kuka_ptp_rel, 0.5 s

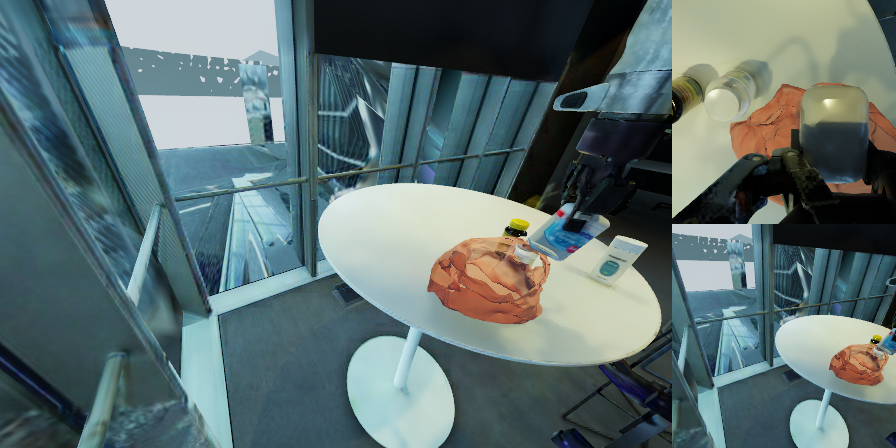R joints 2 -8 -7 -141 -2 132 -35, 457 -40 201, -1 2 -100, -53 85 2, 41. Camera 381 499 383, 73 -47 -49, -53 -85 2

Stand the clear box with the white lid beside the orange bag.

PTP_REL {A1 -2.96, A2 0.21, A3 -3.62, A4 -3.75, A5 -1.32, A6 4.07, A7 -6.77}
GRIP(1.7)
